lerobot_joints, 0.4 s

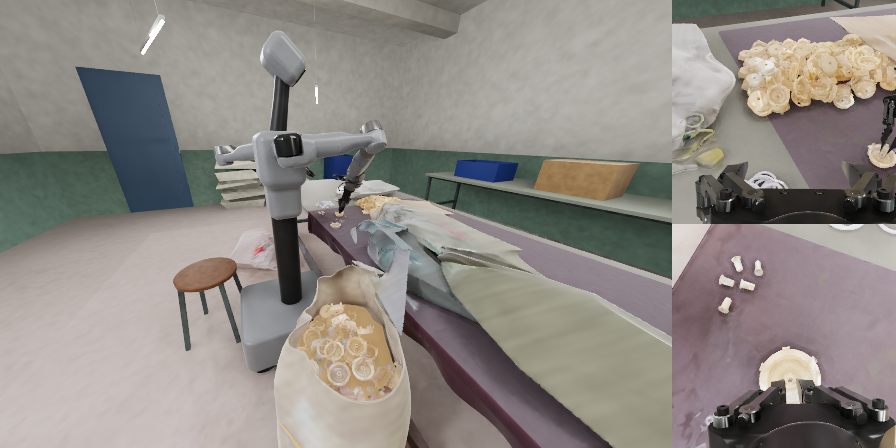R joints -144 -83 88 86 58 -25 -38, 382 156 24, -16 34 -93, 91 42 0, 11. L joints 136 -50 -109 -124 -56 33 49, 297 425 228, 72 -36 -59, -42 -91 4, 88. Camera -176 -1035 471, 38 85 -37, 91 -40 1
{"right_j1.pos": -143.8, "right_j2.pos": -82.7, "right_j3.pos": 88.3, "right_j4.pos": 86.0, "right_j5.pos": 57.6, "right_j6.pos": -24.6, "right_j7.pos": -38.3, "right_grip.pos": 12, "left_j1.pos": 136.3, "left_j2.pos": -49.7, "left_j3.pos": -109.3, "left_j4.pos": -123.7, "left_j5.pos": -56.1, "left_j6.pos": 32.5, "left_j7.pos": 49.0, "left_grip.pos": 100}

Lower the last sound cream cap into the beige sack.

{"right_j1.pos": -141.9, "right_j2.pos": -81.8, "right_j3.pos": 89.3, "right_j4.pos": 87.5, "right_j5.pos": 58.2, "right_j6.pos": -25.6, "right_j7.pos": -39.3, "right_grip.pos": 6, "left_j1.pos": 136.3, "left_j2.pos": -49.7, "left_j3.pos": -109.3, "left_j4.pos": -123.7, "left_j5.pos": -56.1, "left_j6.pos": 32.5, "left_j7.pos": 49.0, "left_grip.pos": 100}
